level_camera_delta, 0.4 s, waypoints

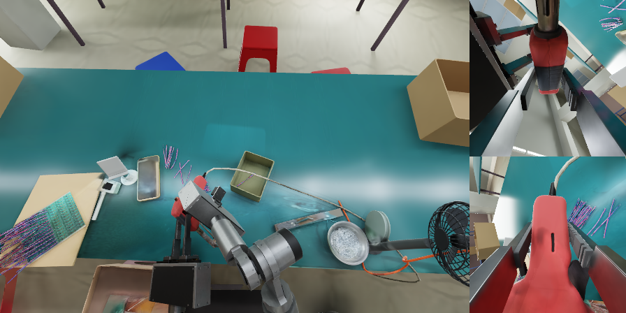R -112 563 165, -42 66 62, 58 72 -38, 36. L -136 536 74, -4 1 100, -79 62 -4, 28. Camera 767, -1 90 43, 100 1 0

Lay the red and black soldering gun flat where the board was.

R500498498499508535487 L503489500498507535487
